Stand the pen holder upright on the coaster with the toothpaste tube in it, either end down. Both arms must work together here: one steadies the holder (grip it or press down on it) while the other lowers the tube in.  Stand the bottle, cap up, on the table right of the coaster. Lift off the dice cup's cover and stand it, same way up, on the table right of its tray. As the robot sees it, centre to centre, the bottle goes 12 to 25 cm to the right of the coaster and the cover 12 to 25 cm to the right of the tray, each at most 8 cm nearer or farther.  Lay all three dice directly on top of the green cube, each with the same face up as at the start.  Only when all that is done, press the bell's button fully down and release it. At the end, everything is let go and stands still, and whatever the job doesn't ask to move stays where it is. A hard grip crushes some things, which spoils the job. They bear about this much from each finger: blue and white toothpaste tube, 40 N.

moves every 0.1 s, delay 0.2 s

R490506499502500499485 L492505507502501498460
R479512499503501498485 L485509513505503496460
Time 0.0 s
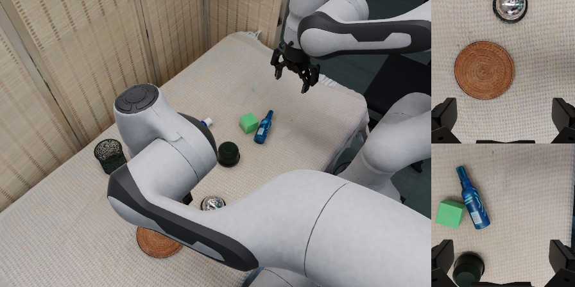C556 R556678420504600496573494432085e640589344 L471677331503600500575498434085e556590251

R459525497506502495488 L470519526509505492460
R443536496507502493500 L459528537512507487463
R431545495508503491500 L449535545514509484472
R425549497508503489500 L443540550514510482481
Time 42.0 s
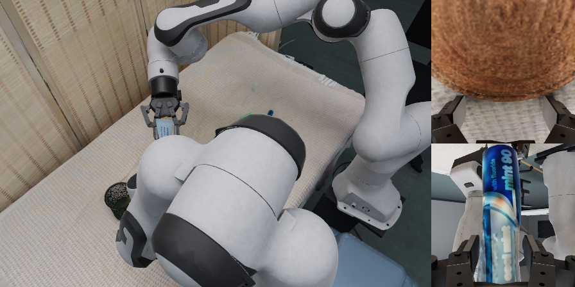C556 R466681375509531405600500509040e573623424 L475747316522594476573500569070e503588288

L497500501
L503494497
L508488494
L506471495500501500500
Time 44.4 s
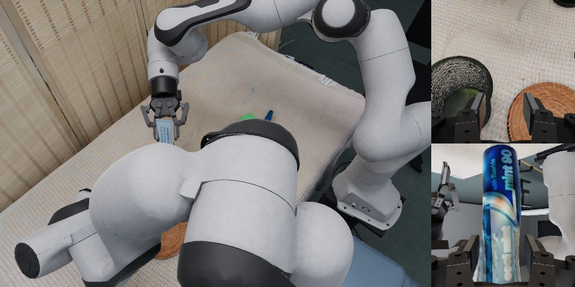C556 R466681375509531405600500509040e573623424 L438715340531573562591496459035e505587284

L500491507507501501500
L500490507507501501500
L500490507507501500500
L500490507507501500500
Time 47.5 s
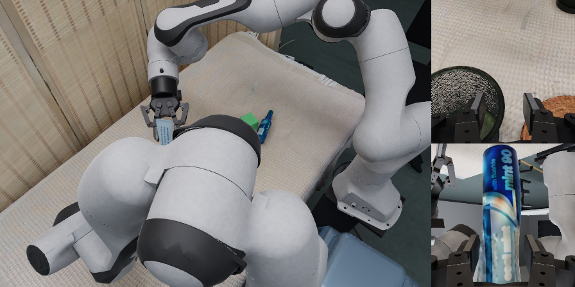C556 R466681375509531405600500509040e573623424 L439723348533566567591498458035e495592291

L498506501
L498506501
L498506501
L498506501
L498506500
L498505499
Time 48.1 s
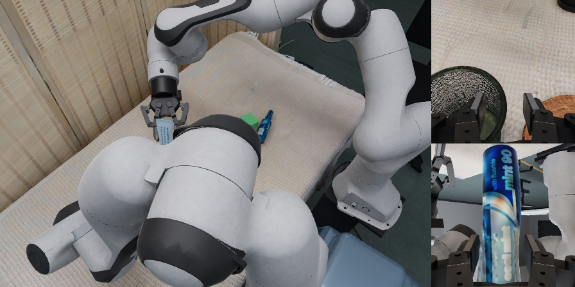C556 R466681375509531405600500509040e573623424 L438724348532567567590499457035e495592291

L498504499
L498502498
hold
hold
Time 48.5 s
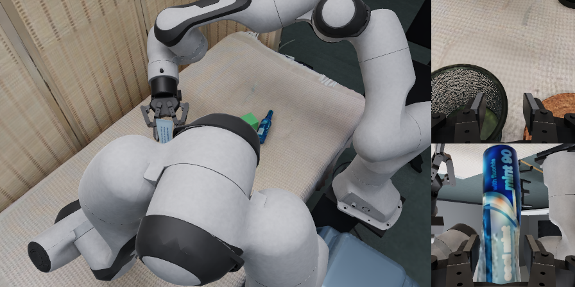C556 R466681375509531405600500509040e573623424 L438725348532568566590499457035e495592292

hold
L501498501
L501499501
hold
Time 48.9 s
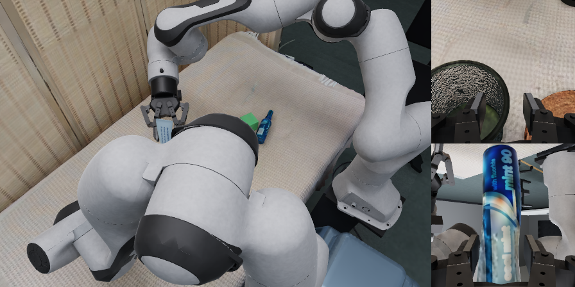C556 R466681375509531405600500509040e573623424 L438725348532568566590499457035e494593292

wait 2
L501499500501500500465
L501499500501500500465
L501499500501500500468
L501499500500500500477
L501499499500500500486
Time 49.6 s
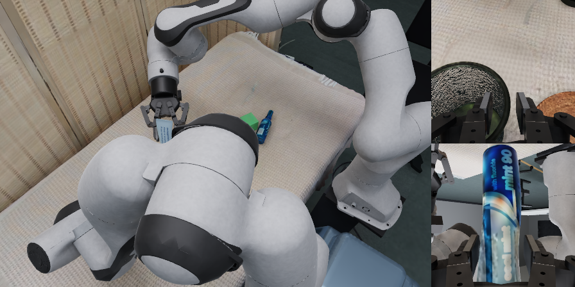C556 R466681375509531405600500509040e573623424 L437725348532568566590499457014e494593292

L501499499500500500490
L501499499500500500490
L501499499500500500490
hold
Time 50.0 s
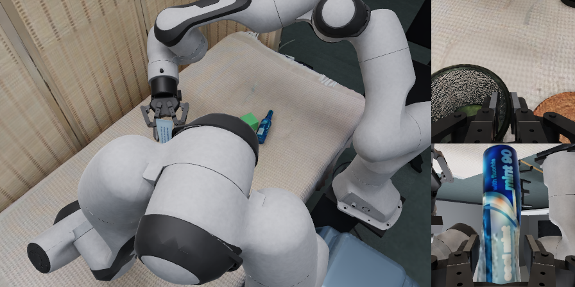C556 R466681375509531405600500509040e573623424 L437725348532568567590499457010e495592291

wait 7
L501488499
L501478499
L506464497
L511455494
L532464480
L552477467
R498499491 L568490457
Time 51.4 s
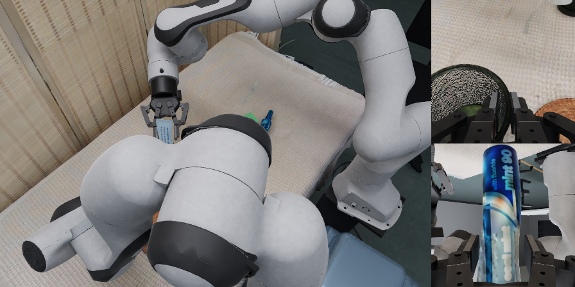C556 R466681375509531405600500509040e573623424 L438716348531567567590501457010e501589287

R495499482 L577497452
R491498464 L572502454
R487497448 L565506457
R486495436 L543515470498499503490
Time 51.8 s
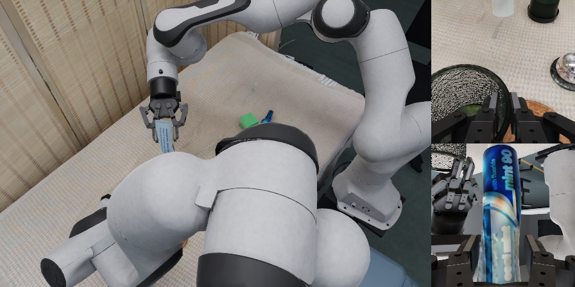C556 R465681371509530405600500509040e572623423 L458715336534566567590498457010e513584279

R485494430 L524523481498500503490
R485496431 L508524490498500503490
R485500436 L498523496
R489510455 L493521499
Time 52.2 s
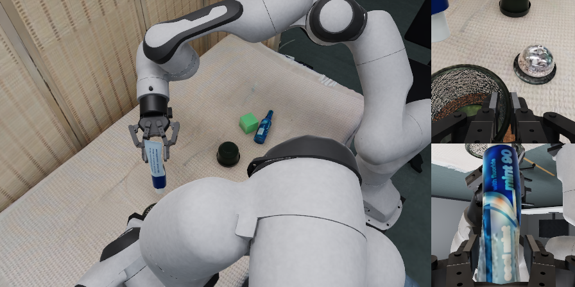C556 R459680351510531405599501510040e567621417 L470719328533566568590499457010e520583275

R492518472 L493520499
R495519489498502498490 L493514499
R496517500498502498490 L493508500
R498508503497502499490 L492505501
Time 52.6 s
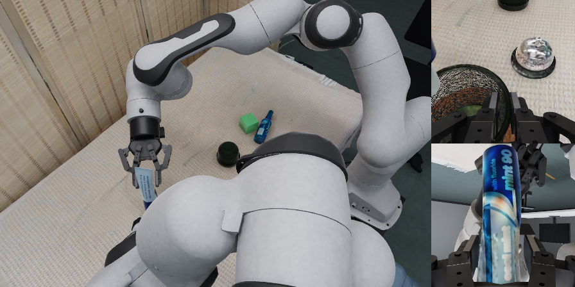C556 R457684339510533406599500511040e563621413 L471723328532566568591499458010e518583276

R500500502497501500490 L491504501
R500496500497501500490 L491504501
R500495499497501500490 L491504501
R500496499 L493504501
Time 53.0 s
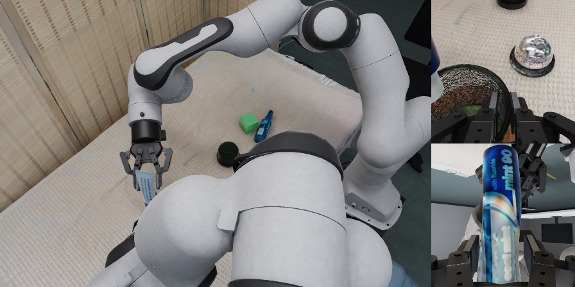C556 R457686340509532406600499510040e562622413 L470723327532566568591499458010e517583276

R500496499 L495504502
R500496499 L498504501
R501496499 L499503501
R501497499 L500502500
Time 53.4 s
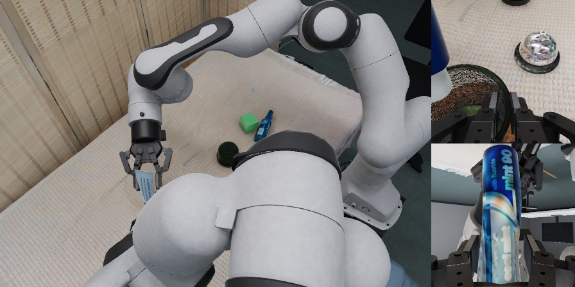C556 R456686340509532406600499509040e562622413 L469723328531567567591500458010e516583277

R500498499 L501502500
L501502500
L501502500
L501502500
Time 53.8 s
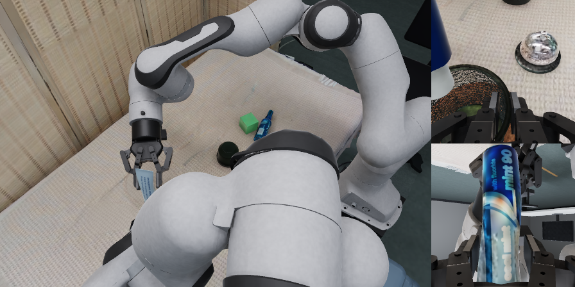C556 R457684340509531405600499509040e563622414 L468724328531567567591500458010e516583277

hold
hold
L501502500
L501502500
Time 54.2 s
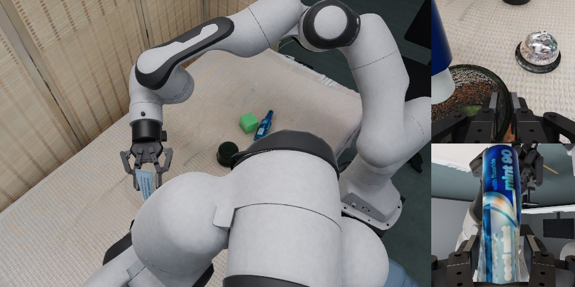C556 R457685339509530405600499509040e563623415 L468724328531567567591500458010e516583277

L501502500
R499507500 L501502500
R499514498 L501502500
R499522497 L501502500
R500530495 L501502500
R501538494 L501502500
R501542493 L501502500
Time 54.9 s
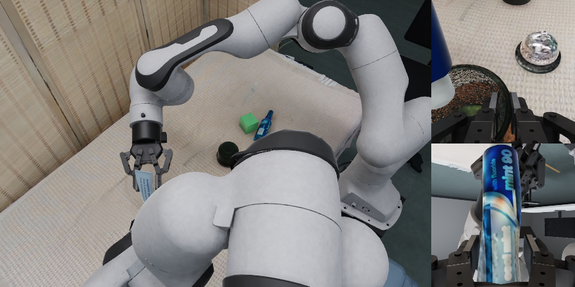C556 R456687339508529405600499508040e562625415 L468724328531567567591500458010e516583277

R501544493502498501490 L501502500
R501544493502498501490 L501502500
R501544494502498501490 L501502500
R500544495502498502490 L501502500
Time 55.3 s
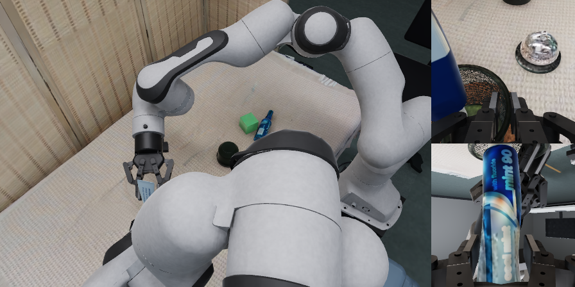C556 R456698337508528404600499508040e559629415 L468724328531567567591500458010e516583277

R499540496502498502490 L501502500
R498535497502498502490 L501502500
R497528499502498501490 L501502500
R496522500503498501490 L501502500
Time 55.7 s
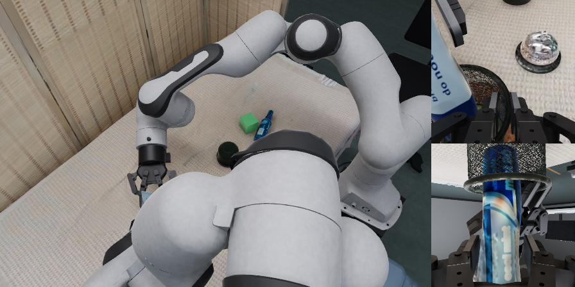C556 R457709335508528404600499508040e557634416 L468724328531567567591500458010e516583277

R496513502503498502490 L501502500
R497507503503498502490 L501502500
R498505503503498502490 L501502500
R498505503503498502490 L501502500
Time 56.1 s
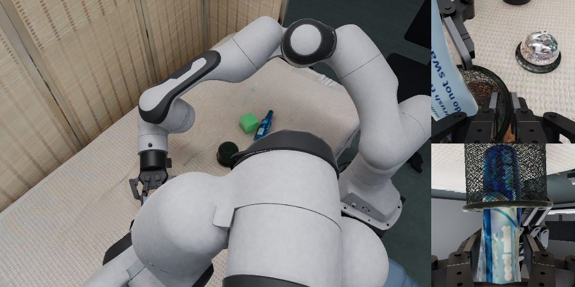C556 R457712334508528404600499508040e555637415 L468724328531567567591500458010e516583277

R499505502503498502490 L501502500
R499505502503498501490 L501502500
R499505502503498501490 L501502500
R499505502503499501490 L501502500
R499504502 L501502500
R500502502 L501502500
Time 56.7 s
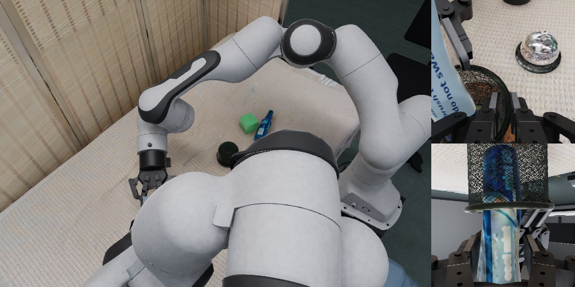C556 R457713335508529405600499508040e555637415 L468724328531567567591500458010e516583277

L501502500
R501499501 L501502500
R502499501 L501502500
R502499501 L501502500
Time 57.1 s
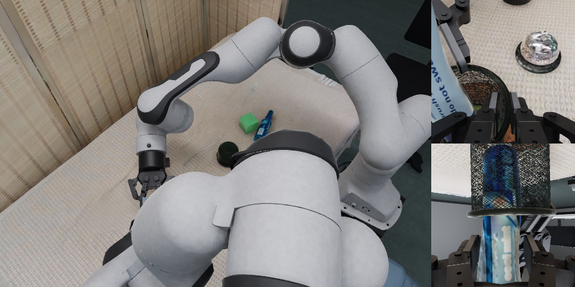C556 R456714335508530405600500509040e554637415 L468724328531567567591500458010e516583277

R502499500 L501502500
R503499500 L501502500
R503499499 L501502500
R503499499 L501502500
R503500499 L501502500
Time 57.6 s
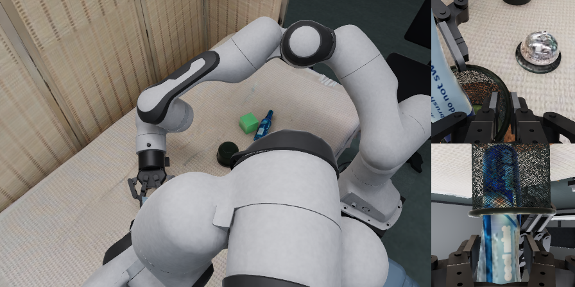C556 R456713335508531405600500509040e555636414 L468724328531567567591500458010e516583277

R503500500 L501502500
R503500500 L501502500
R502499500 L501502500
R502499500 L501502500
R501498500 L501502500
L501502500
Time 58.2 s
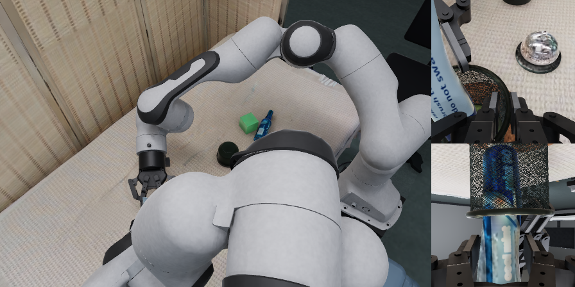C556 R457714335509531405600500509040e555636414 L468724328531567567591500458010e516583277

L501502500
L501502500
L501502500
L501502500
R500499500499500500524 L501502500
R500499500499500500524 L501502500
R499499500499500500524 L501502500
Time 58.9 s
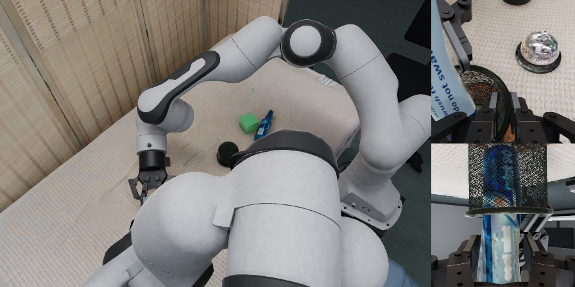C556 R457713335509531405600500509040e555636414 L468724328531567567591500458010e516583277

R499500500499500500517 L501502500
R499500499499500500509 L501502500
L501502500
L501502500
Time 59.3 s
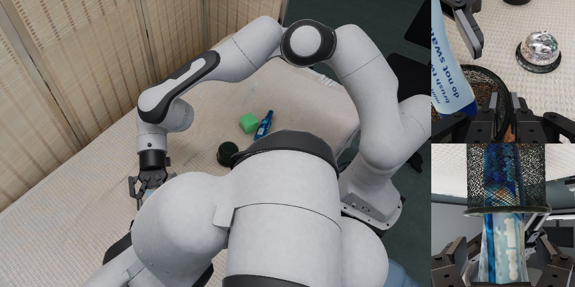C556 R457713335509531405600499510064e555636414 L468724328531567567591500458010e516583277

L501502500
L501502500
L501502500
L501502500
L501502500
L501502500
L501502500
L501502500
L501502500
R497496509 L501502500
R496491518 L501502500
R495485531 L501502500
R494481540 L501502500
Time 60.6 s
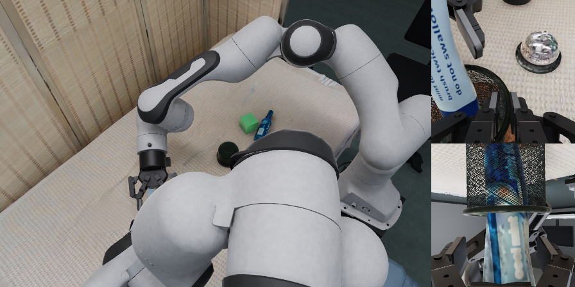C556 R457713336509530405600500510064e555636415 L468724328531567567591500458010e516583277

R496479547 L501502500499500499518
R497479549 L501502500499500499518
R513482552507502499494 L501502500499500499518
R528486554510504499494 L501501500500500499509
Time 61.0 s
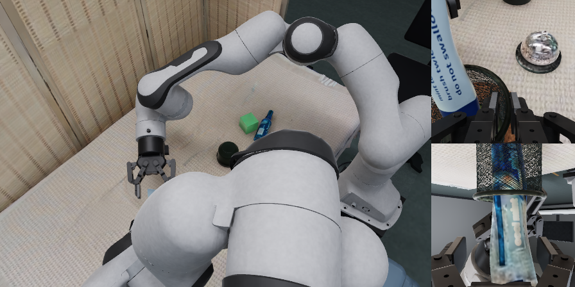C556 R455706347508527404600501509064e558635418 L468724328531567567591500458019e516583277

R546489556514506498500 L498491494
R561492556516507498500 L494481488
R570495554517508498500 L491469479
R573499552518509498500 L489458471
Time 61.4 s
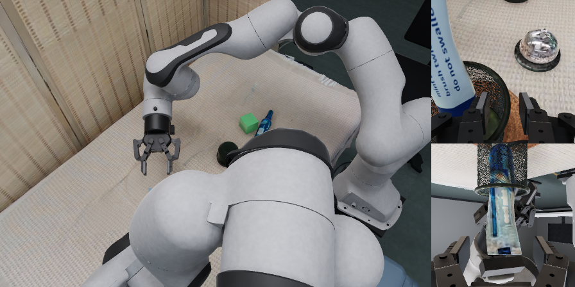C556 R460703361504530405600501504058e565629421 L468725328532568566590499457028e515584277

R573506550519510498500 L491442471
R572512549520511498500 L494431474
R571517549520511498500 L500431483
R570521549521512497500 L505435489
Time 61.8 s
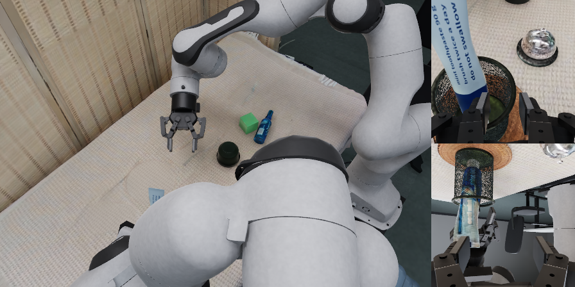C556 R479701380496542409600501496058e583612420 L463714321532568566590499457028e522583273

R569522550521512497500 L510451492
R569523551520512496500 L512464492
R569523552520512496500 L512478492
R568523553520512495500 L512488491
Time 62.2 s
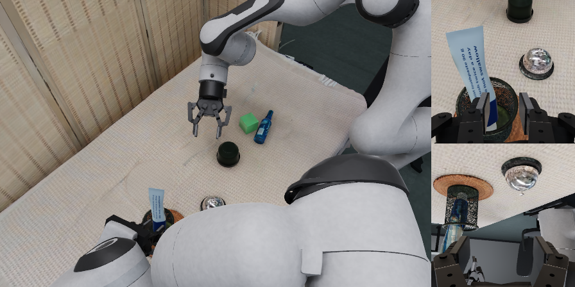C556 R497705395488554416599501486058e594600413 L461699321530567567591501458028e534582267

R567523553520512495500 L512493491
R567522553520512495500 L512495491
R567521553519512494500 L512495491
R567520554519512494500 L512495491
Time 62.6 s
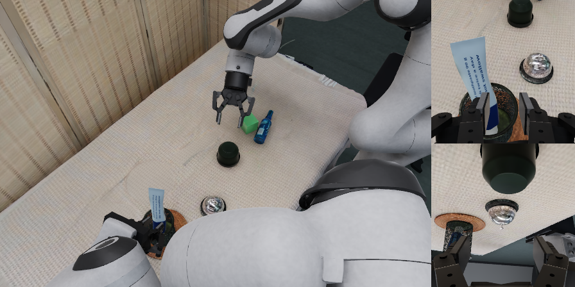C556 R515710411481565426597500476058e601592404 L461698321530567568591501458028e537583266

R566523553517511494500 L510494492
R566527553516509494500 L507495495
R565535551514506494500 L505496497
R562542549512504494500 L503498499
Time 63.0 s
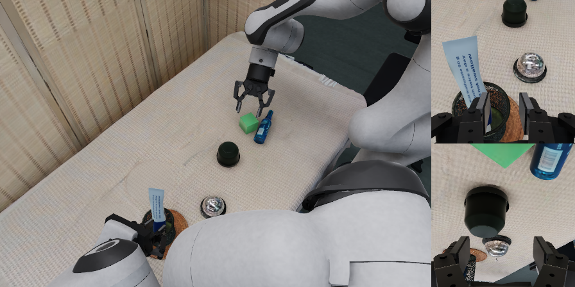C556 R531716426475574438593501464058e604589398 L463697319532567567590499457028e539583266

R551542540509503495500
R539541532506501496500
R525533522503500498500 L498502501
R517525516503499498500 L498502501
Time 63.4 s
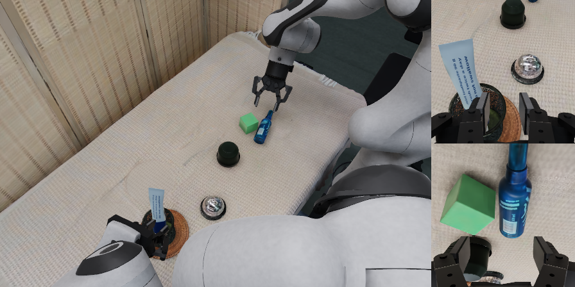C556 R547725438476580445592500460058e607590401 L464696318532567567591499458028e541583265

R509514510503499499500 L498502501
R505505508503499498500 L498502501
R504501507504499498500 L498502501
R504500507504499498500 L498502501
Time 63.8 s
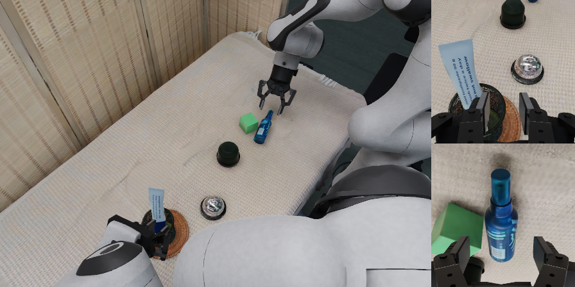C556 R550730439476579444592500460058e609592406 L464696318532567567591499458028e541583265

R504500507504499498500 L498502501
R504501507504499498500 L498501501
R505501507503499498500 L498501501
R505501506503499498500 L497500501
R504501506503500498500 L497500501
R503501504503500498500 L497499501
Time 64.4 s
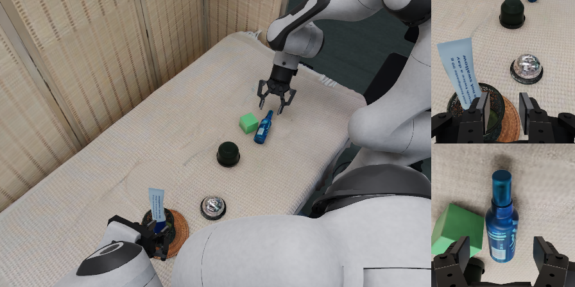C556 R550730440476580445592500461058e609592406 L465696318532567567591499458028e541583265

R503500503 L498499500
R502499501 L498500500
R502499499
R501499499
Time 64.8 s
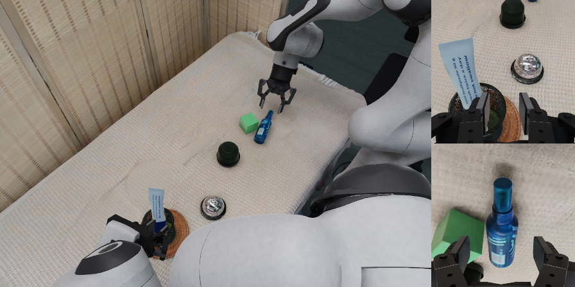C556 R551731442477582447592501462058e609592406 L464696318532567567591499458028e540583265

R501500498
R501500497
R501501497
R501501497
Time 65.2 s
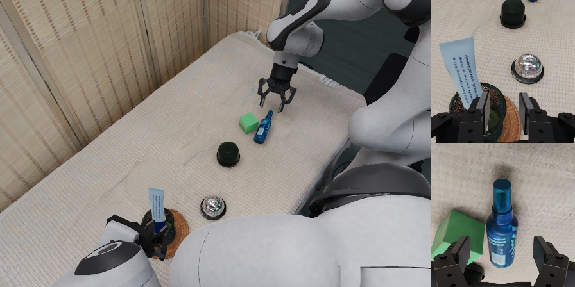C556 R551730442477582447592500461058e609592406 L464696318532567567591499458028e540583265

R501500498
hold
hold
hold
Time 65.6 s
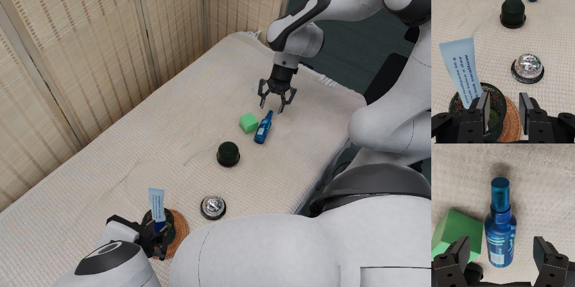C556 R551731441478582447592500461058e609592406 L464696318532567567591499458028e540583265

hold
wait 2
R499509497
R497517493
R495526489
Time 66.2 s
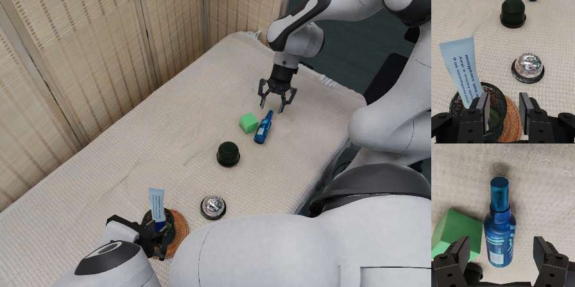C556 R551731441478582447592500461058e609592406 L464696318532567567591499457028e540583265

R492532486
R490533486
R489532487
R491527490
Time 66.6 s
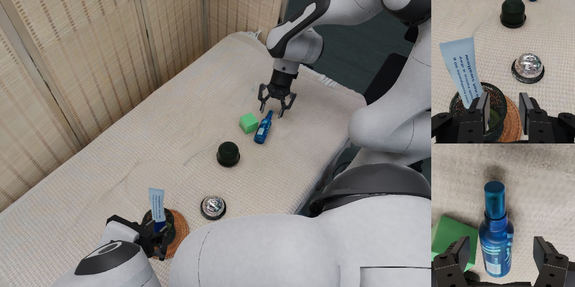C556 R551737438478583448592500461058e608593408 L464696318532567567591499458028e540583265

R492522493
R495514497
R498508499
R499505501
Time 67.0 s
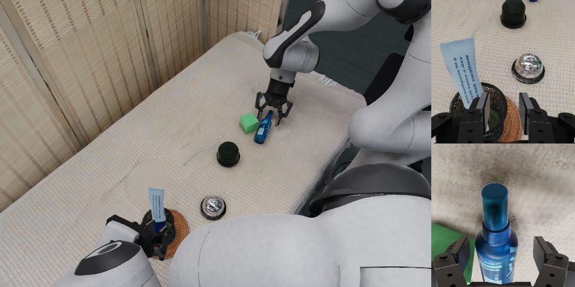C556 R549742435478582448592500461058e608595412 L464696318532567567591499458028e540583265

R499504502
R499505502
R499504502
R499504502
R499505502
R499504501
R498504501
R497503501
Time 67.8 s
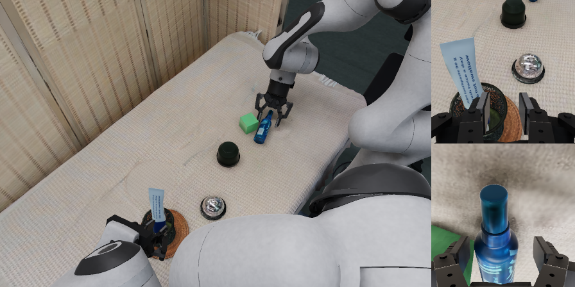C556 R549742435478582448592500461058e608596412 L464696318532567567591499458028e540583265

R497502502
R497501502
R498500502
hold
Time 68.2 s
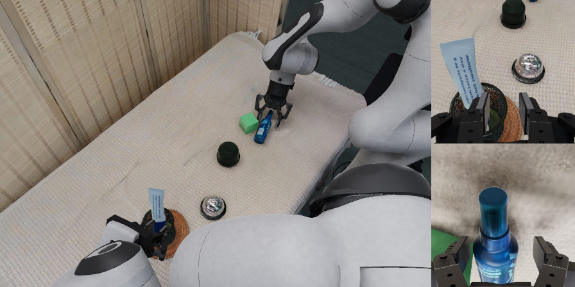C556 R549743435478582447592500461058e608597413 L464696318532567567591499458028e540583265

hold
hold
hold
hold
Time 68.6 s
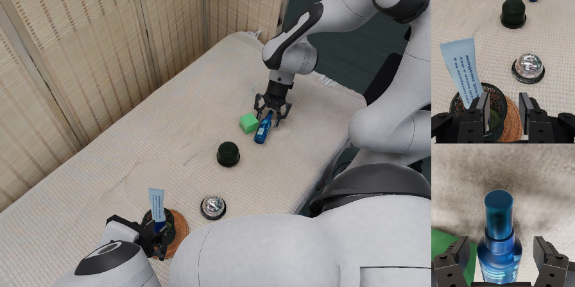C556 R548743435478582447592500461058e608597414 L464696318532567567591499458028e540583265

R501499500500500500460
R501499500500500500460
R501500500500500500460
R501500500500500500460
R501500499500500500462
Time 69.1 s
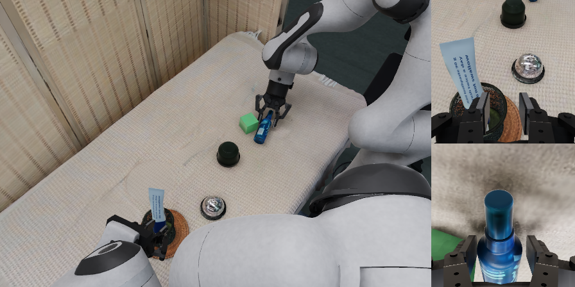C556 R548743435478582447592500461038e608597414 L464696318532567567591499458028e540583265

R501500499500500500462
R501500499499500500462
hold
hold
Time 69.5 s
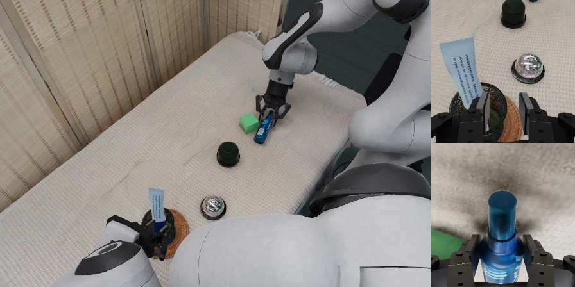C556 R549743435478582447592500461038e608597414 L464696318532567567591499458028e540583265

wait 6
R502488499
R503477498
R505460498
R506445499
R496435495510508498490
R487430489518515494490
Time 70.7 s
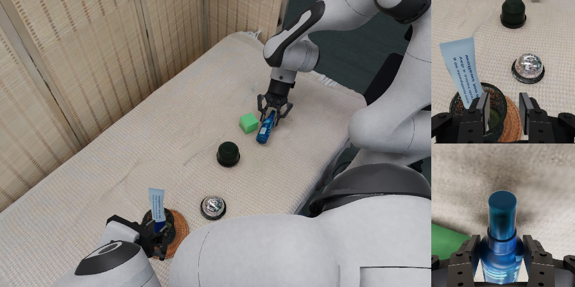C556 R550738434479580444592498461038e607594408 L464696318532567567591499458028e540583265

R479436478526522487490
R477443468531528480490
R476451465535531475490
R477456467536534472490
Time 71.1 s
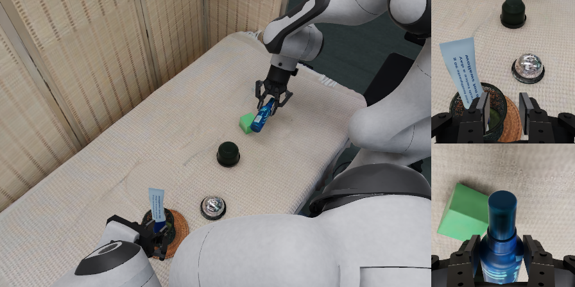C556 R542721432476588459584498446038e604586384 L464696318532567567591499458028e540583265

R477460469535535470490
R476463473534536469490
R471468472531536467490
R464471468527537466490
